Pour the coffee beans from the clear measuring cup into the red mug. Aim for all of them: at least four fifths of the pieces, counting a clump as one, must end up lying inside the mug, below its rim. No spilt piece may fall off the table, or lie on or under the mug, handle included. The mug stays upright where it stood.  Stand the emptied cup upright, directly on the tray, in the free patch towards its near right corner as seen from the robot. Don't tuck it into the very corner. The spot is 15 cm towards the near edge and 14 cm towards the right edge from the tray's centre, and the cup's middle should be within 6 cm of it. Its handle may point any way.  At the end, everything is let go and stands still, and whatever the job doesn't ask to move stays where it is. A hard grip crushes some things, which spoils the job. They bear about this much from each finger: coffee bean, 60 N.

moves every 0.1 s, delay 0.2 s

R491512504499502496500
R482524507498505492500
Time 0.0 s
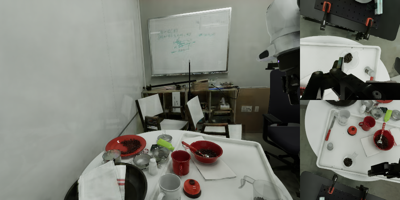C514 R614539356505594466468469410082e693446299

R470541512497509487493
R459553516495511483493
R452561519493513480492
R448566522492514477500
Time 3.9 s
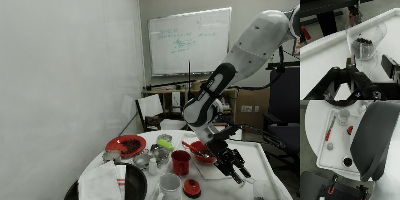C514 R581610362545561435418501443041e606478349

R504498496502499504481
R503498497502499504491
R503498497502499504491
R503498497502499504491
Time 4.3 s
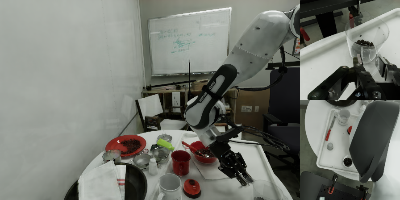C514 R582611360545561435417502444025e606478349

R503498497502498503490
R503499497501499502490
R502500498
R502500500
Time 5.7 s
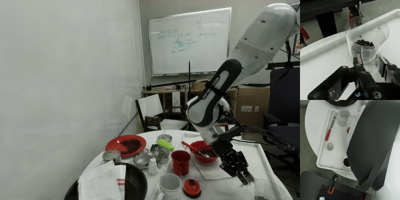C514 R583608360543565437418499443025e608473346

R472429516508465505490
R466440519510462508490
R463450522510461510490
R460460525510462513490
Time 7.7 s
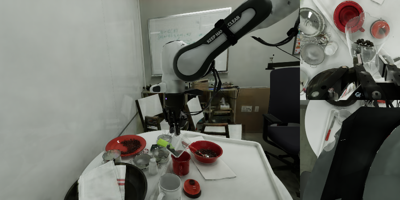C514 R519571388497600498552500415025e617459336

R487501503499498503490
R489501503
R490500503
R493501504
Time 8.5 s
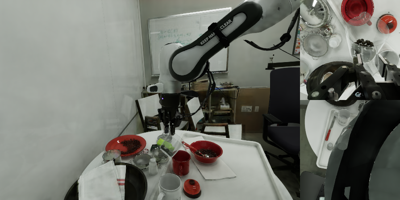C514 R515572390493600496556500417025e616461339

hold
R501499499
R501499499
R502499500
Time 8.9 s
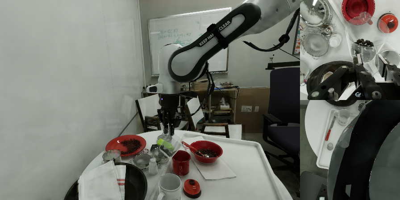C514 R514572390492600495556500417025e616462340

R502499500
R502499500
R502499500
R502499500
R504499502496501505490
R507499505492500511490
R510502510487500519490
R515504513484500524490
R518507514483500527490
R519509514482500528490
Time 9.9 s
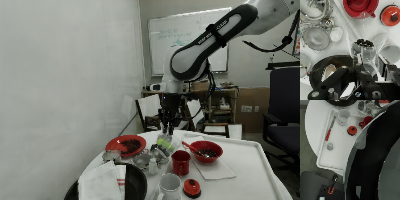C514 R513573392480597486556500417025e618462343

R518511510484499525490
R516512507486499522490
R511512504490499518490
R508511499492499514490
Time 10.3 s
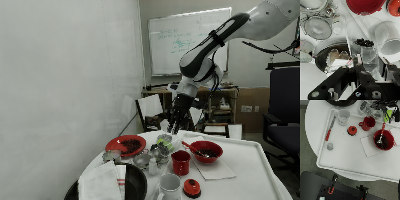C514 R519575398454583469555499416025e626461352

R505508496493498511490
R504506495493498509490
R504504495493498508490
R505503496493498508490
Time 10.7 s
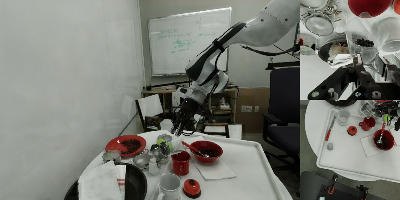C514 R522579401442573464554501416025e630464358

R506503496493498508490
R507503497493497508490
R507503497493497508490
R506502497493497509490
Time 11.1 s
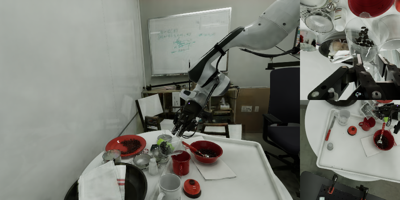C514 R523580401437567461554501416025e632465362

R505501497493498509490
R504500498493498509490
R504500498492498509490
R504500499492498510490
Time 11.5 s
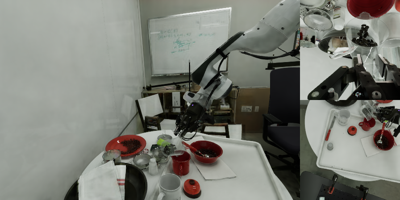C514 R526581402433560457554501416025e635467365

R505500500491498512490
R506501502491498513490
R506501503490498514490
R506502503490498514490
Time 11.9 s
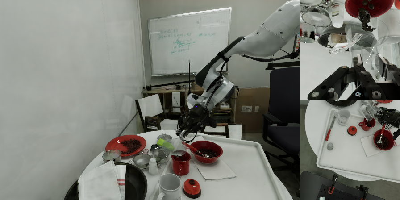C514 R528582403428552454554500416025e637470369

R502500502492498511490
R498499500495498507490
R495497497497498504490
R494495495498498503490
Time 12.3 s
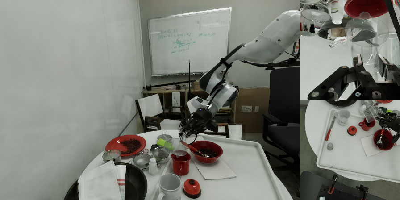C514 R531583405423541451554500416025e640474374

R495495494498498502490
R497496495498498502490
R499498497
hold
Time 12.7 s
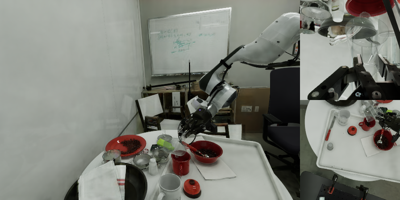C514 R530582405423539450555501416025e641475375

hold
hold
hold
hold
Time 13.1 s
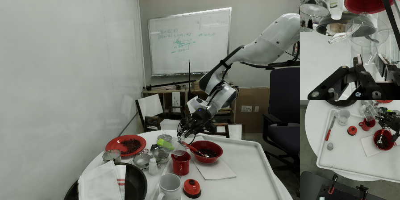C514 R530582404423537449555500417025e641476375

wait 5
R503491499505501492490
R506482499509502485490
R517474500516503474490
R528469497521505465490
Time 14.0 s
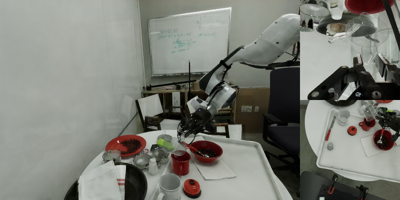C514 R530582405423538449555500417025e640474374

R541469495525506459490
R551470493526507457490
R560477494526508457490
R565484496526509458490
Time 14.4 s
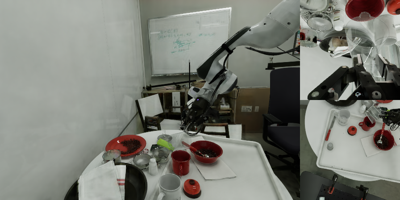C514 R535575406437566459554499416025e639462362

R567492498525510459490
R567497499524510460490
R564501499524510462490
R561504499524509463490
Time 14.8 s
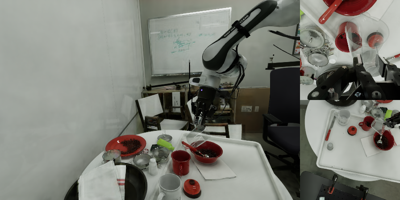C514 R553571406472594480550496413025e639451344

R560509498522508463490
R558511498521508463490
R555517499520507463490
R551523500520507463490
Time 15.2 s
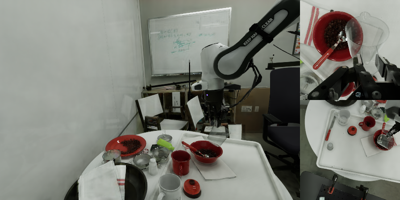C514 R572574406513599502543497410025e639448337

R544534502519506464490
R537542503517505466490
R526548506515504470490
R518552507514503474490
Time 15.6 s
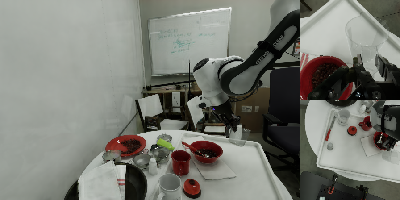C514 R591581405550585516536496407025e633451339

R509553508511502482490
R502552508508501489490
R497545508506500495490
R494538508505499498490
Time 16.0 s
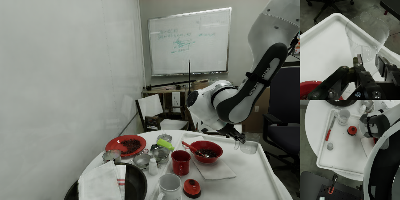C514 R600595405571567521532496405025e619462345

R491530507505499501490
R488526505504498502490
R487518504504498503490
R487512503504498503490
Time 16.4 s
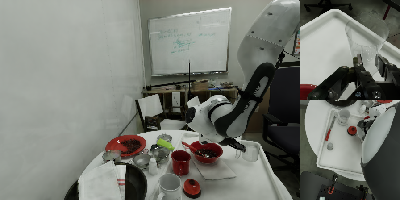C514 R602606406575563521531496405025e613470349

R487508503504498504490
R488506503504498504490
R488505503504498504490
R489505502503498504490
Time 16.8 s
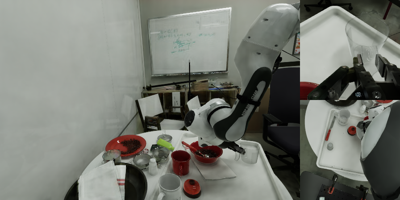C514 R602609406575562521530496405025e611472350

R491504501503498503490
R495503500
R498502500
hold
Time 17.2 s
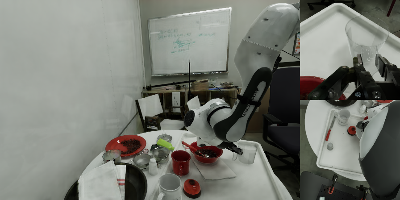C514 R599610407573564524532499405025e611472350

R502501499
R502500499
hold
hold
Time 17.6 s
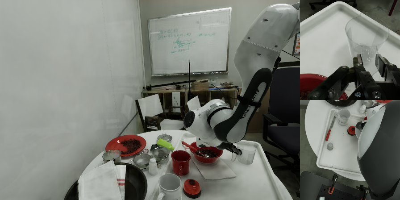C514 R599610407572564525532500405025e610473350

hold
R501499499499500500524
R501499499499500500524
R501499499499500500523
R500499499499500500514
R500499500499500500505
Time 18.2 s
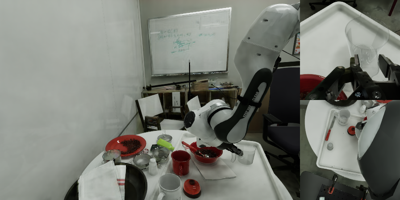C514 R599610407573564525532500405040e610473350

hold
hold
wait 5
R490489497500500500533
R481479493500500500533
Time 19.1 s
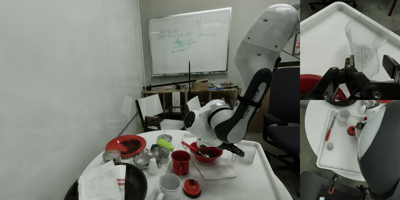C514 R599610407573564525533500405049e610472350

R472463490500501500530
R467449486500501499521
R470445486500502499512
R476445486
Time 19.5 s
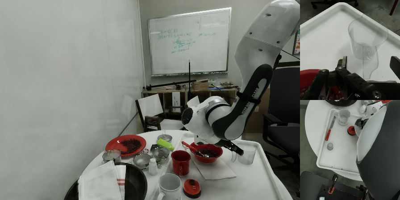C514 R594605406572565526534501406075e611470348

R486463488
R495480491499502498500
R499493492498502498500
R501500493498502497500
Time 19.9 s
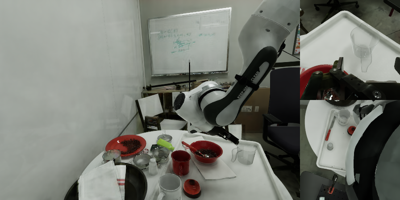C514 R587590405571565527534502406083e614465343

R501501493498502498500
R501502493499502498500
R500502494
R499502496
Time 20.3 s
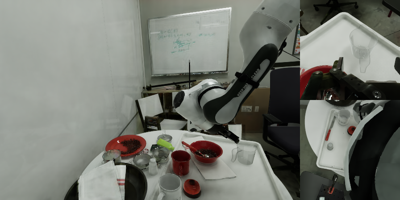C514 R587589404571565526533501406083e615464343

R498502498
R498501501
R498500502
R499500503
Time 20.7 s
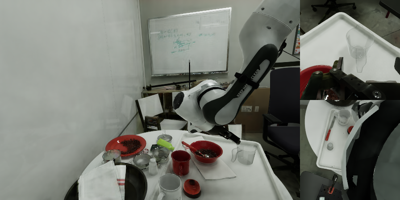C514 R587590402572564525533499406083e614464343

R500500502
hold
hold
hold
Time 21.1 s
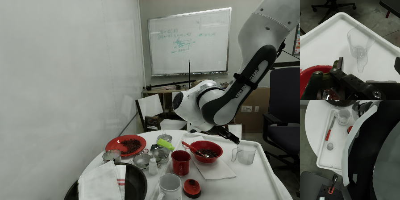C514 R587590403573564525533500405083e614465343

hold
hold
hold
hold
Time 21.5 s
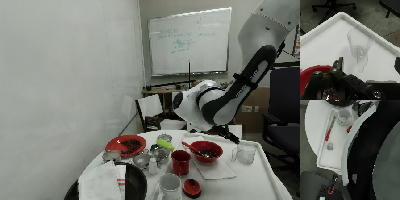C514 R587590403573564525533500405083e614465343

hold
hold
hold
hold
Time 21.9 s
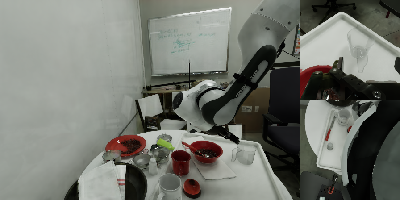C514 R587590403573564525533500405083e614465343

hold
hold
hold
